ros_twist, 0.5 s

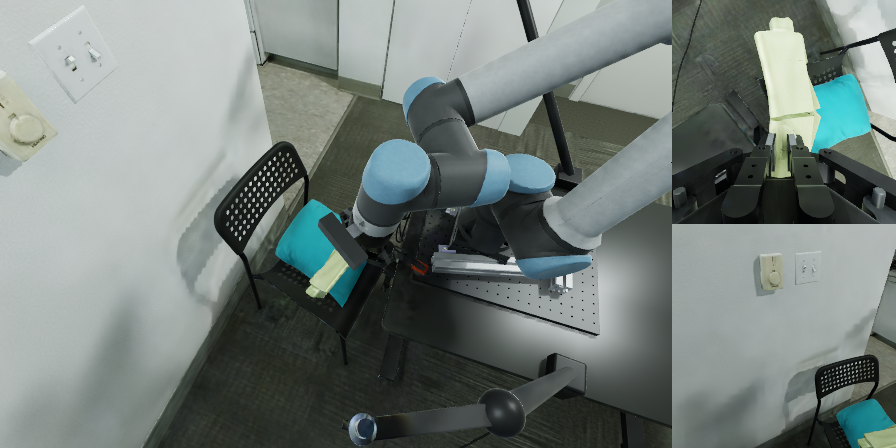R 257 271 232, 14 -8 -99, 86 -49 16, 9. Camera 177 589 849, 20 -49 -85, -93 -38 0

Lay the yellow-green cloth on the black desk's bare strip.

twist: {linear: {x: -0.168, y: -0.031, z: -0.039}, angular: {x: 0.00, y: 0.01, z: 0.67}}
gripper: {position: 0.000}
